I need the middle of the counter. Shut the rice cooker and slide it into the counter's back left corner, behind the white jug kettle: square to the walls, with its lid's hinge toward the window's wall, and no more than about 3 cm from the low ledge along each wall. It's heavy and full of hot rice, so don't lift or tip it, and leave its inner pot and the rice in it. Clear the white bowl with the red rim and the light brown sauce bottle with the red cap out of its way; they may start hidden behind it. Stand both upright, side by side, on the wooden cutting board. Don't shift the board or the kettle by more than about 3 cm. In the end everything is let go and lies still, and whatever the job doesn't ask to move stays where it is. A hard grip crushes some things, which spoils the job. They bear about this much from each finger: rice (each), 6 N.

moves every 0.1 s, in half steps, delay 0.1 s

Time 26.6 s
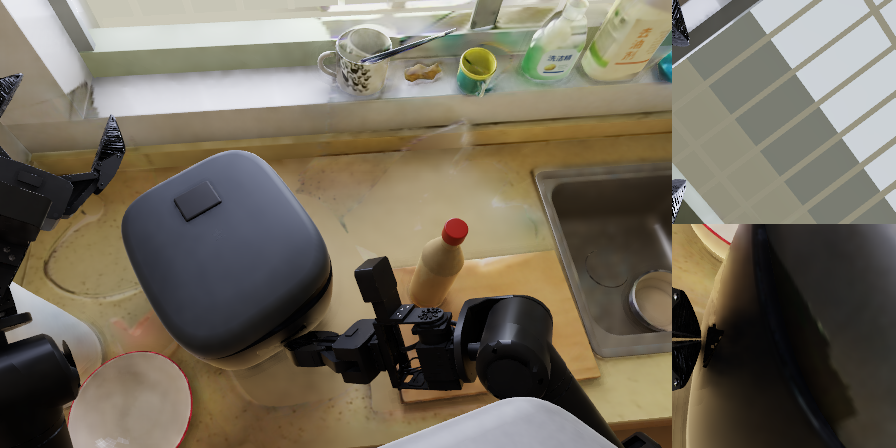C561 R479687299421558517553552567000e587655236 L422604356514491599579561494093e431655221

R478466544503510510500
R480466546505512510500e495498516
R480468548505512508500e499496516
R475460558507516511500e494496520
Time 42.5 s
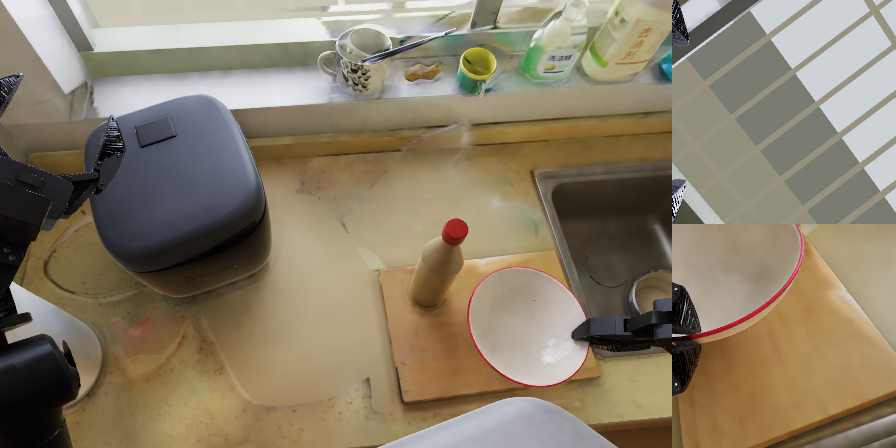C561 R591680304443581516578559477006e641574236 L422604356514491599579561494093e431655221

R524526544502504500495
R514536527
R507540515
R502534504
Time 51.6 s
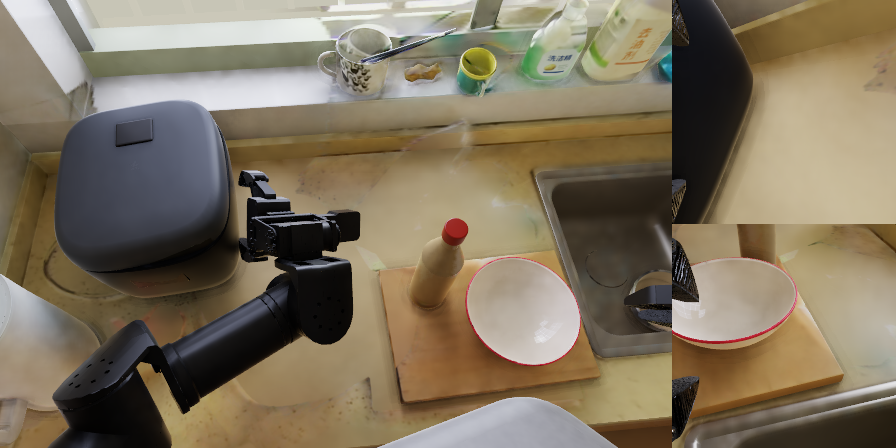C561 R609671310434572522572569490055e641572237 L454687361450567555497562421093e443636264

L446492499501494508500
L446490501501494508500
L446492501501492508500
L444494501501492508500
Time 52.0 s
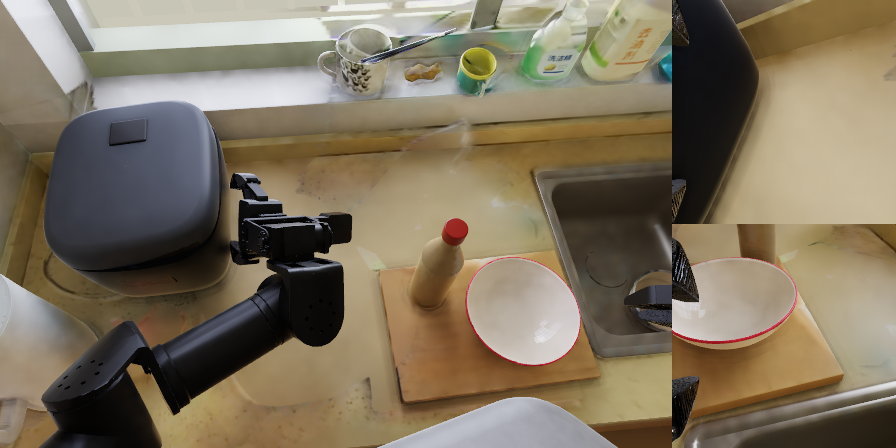C561 R609671310434572522572569490055e641572237 L450687360448567553496560420093e441636264

L444490499501494508500
L438486499499492508500
L440490499499492508500
L446492499501494506500
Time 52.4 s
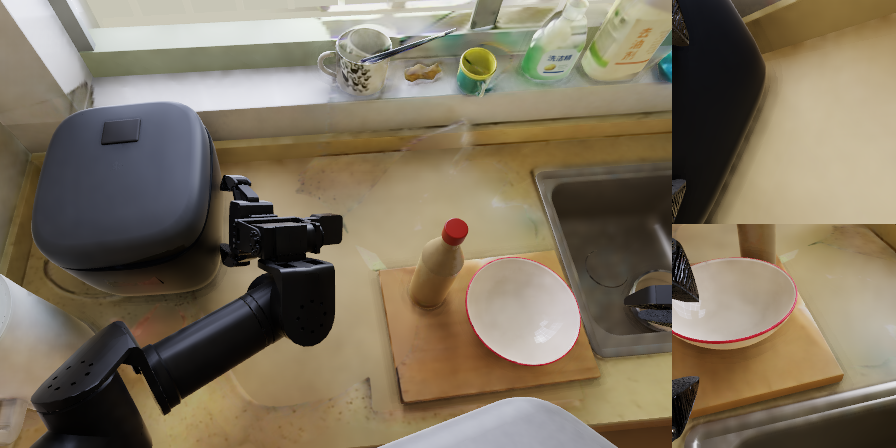C561 R609671310434572522572569490055e641572237 L446687358446567551496559419093e438635264

L446496499499492506500
L444498497499492506500
L442496497497490506500e487502493
L436494498497490508500
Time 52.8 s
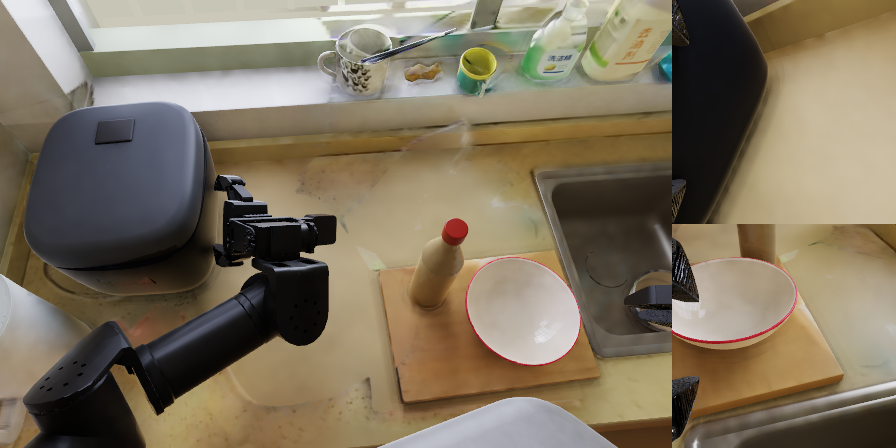C561 R609671310434572522572569490055e641572237 L443687358445567550496558418093e437635263

L434494500499490506500
L428490500499490506500e474490500
L428486500499490506500
L394484501499486508500e454486496
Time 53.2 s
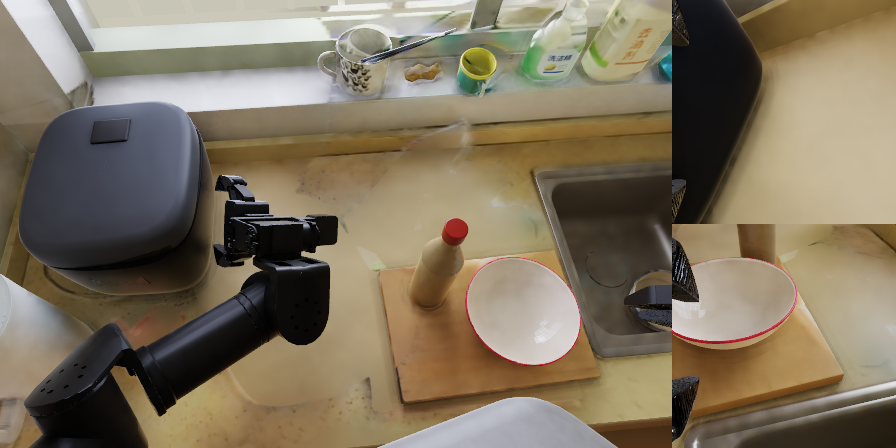C561 R609671310434572522572569490055e641572237 L441687358444567548495556417093e436635263

L413482503501490506500
L436486500502492502500
L448488502502494502500
L444488501504494502500
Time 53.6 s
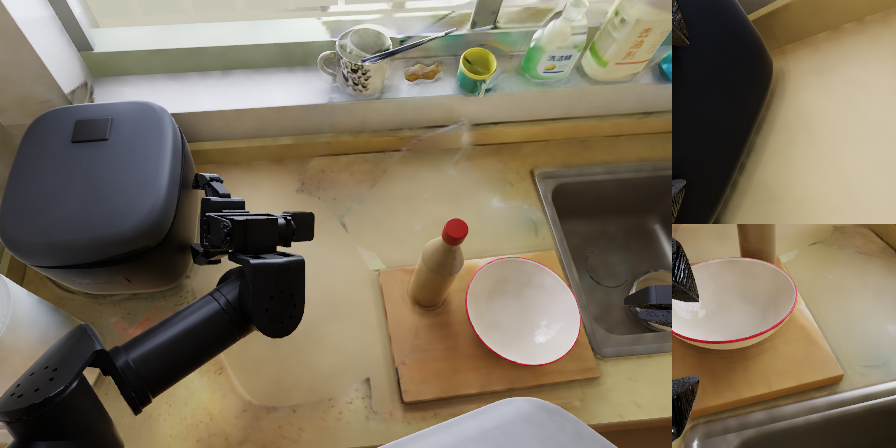C561 R609671310434572522572569490055e641572237 L433686358442567547496555417093e431634262

L440488503504492502500
L419482503506492504500e463492489
L426484500504492504500
L436488500504492504500
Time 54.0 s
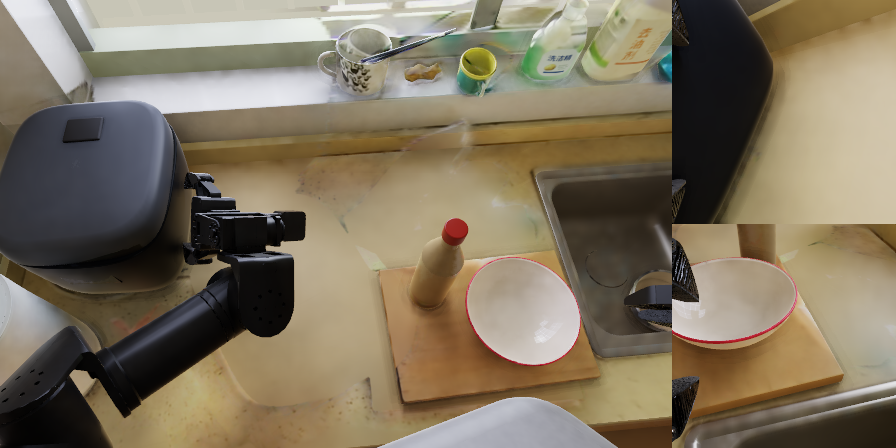C561 R609671310434572522572569490055e641572237 L429686358442567547496555417093e428633261

L446490501504494502500
L446492501504494502500
L440488501502492504500
L434486498502492504500
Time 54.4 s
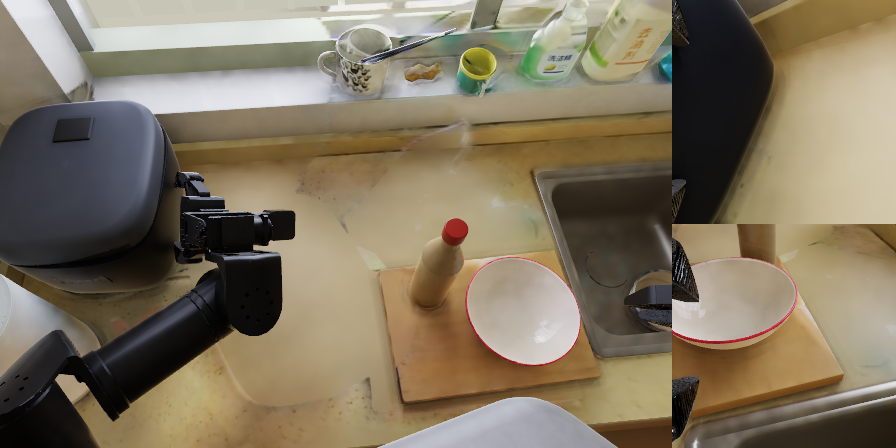C561 R609671310434572522572569490055e641572237 L426685358443567548496556417093e426633260

L426482498502492504500e469490491
L412480496502492504500e461486489
L418478495502490504500
L426480496504490504500e473490490
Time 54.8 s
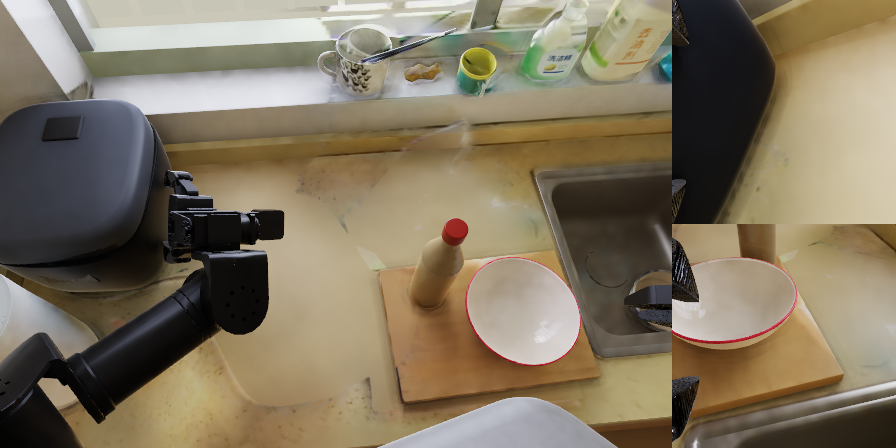C561 R609671310434572522572569490055e641572237 L422684358443567547496555417093e422632259

L434482496504492504500
L420478499504490504500e469490487
L430482496504492504500
L444484497504492504500
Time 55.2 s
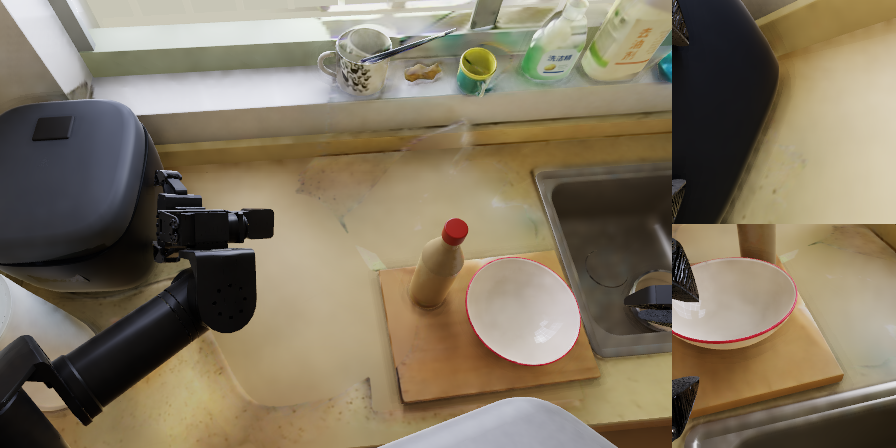C561 R609671310434572522572569490055e641572237 L417683357442567547496555417093e420631258

L450488498504492504500
L450488498504492502500
L450488498504492502500
L454486496502492504500
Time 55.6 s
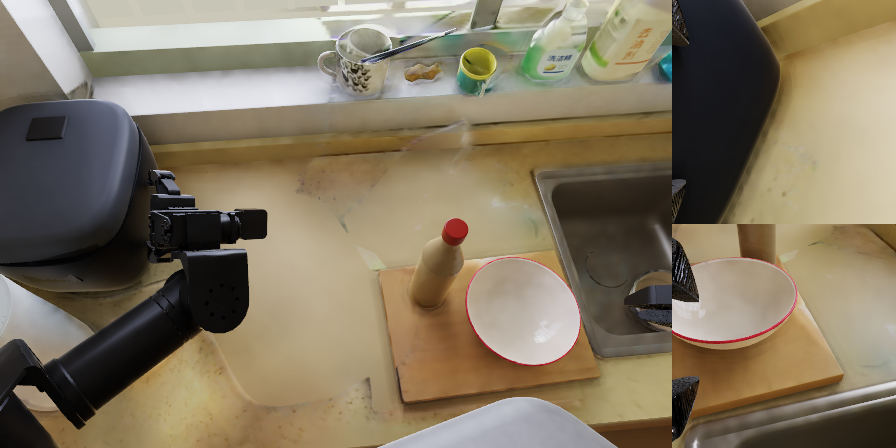C561 R609671310434572522572569490055e641572237 L415683357442567547496555417093e418631257

L458488496502492504500
L462488499504492502500
L500500500500500500500
hold
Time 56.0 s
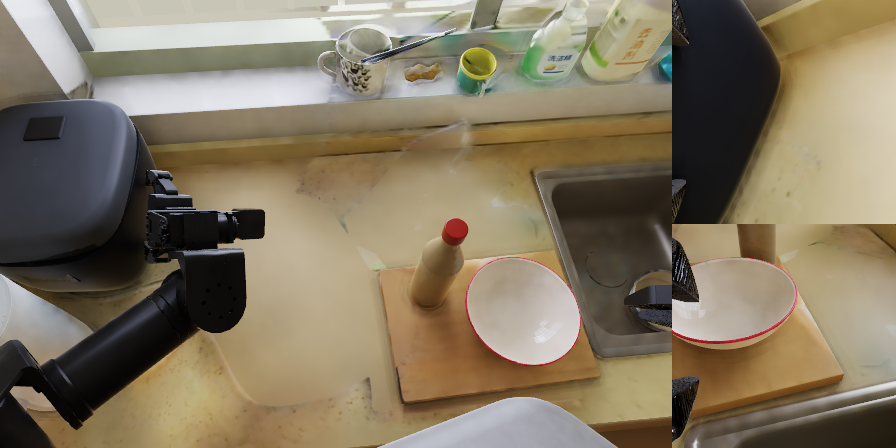C561 R609671310434572522572569490055e641572237 L414683357442567547496555417093e418631257

L496498500
L496498500
L496498500
L496498500
L496498500
L496498500
L496498500
L496498500
L496498500
hold
L526494498
L556488497
L585474493511512493500
L594460486521522486500
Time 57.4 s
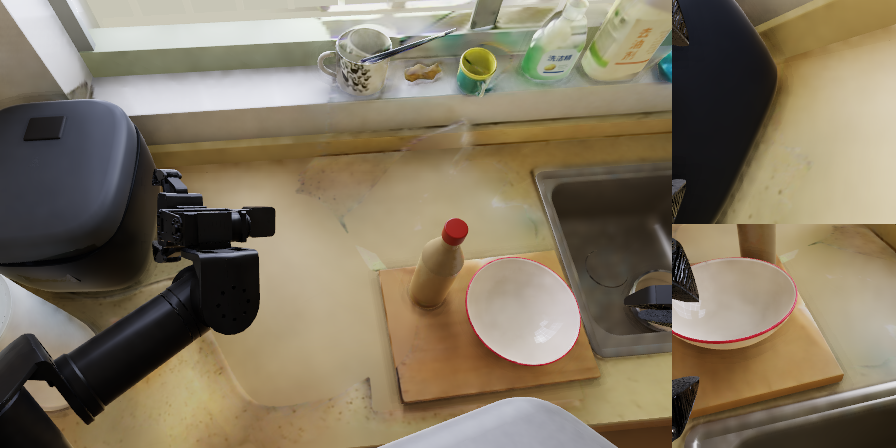C561 R609671310434572522572569490055e641572237 L421680357442566548496557418093e420631258

L580464479521520486500
L568470480517516487500
L539486487507510493500
L517500493
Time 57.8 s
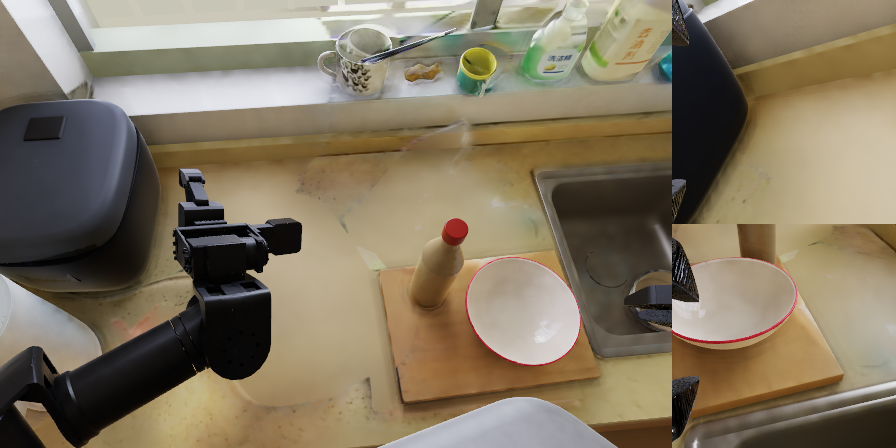C561 R609671310434572522572569490055e641572237 L434673354454563563493568427093e417633255

L506504497
L506504499
L506504499
L506504499
L506504499
L504502498
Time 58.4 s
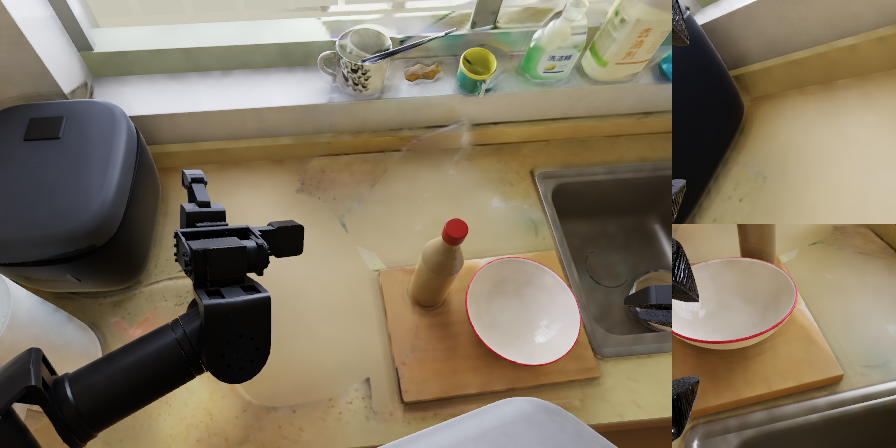C561 R609671310434572522572569490055e641572237 L435673353455563563493568427093e417633254

hold
hold
hold
hold
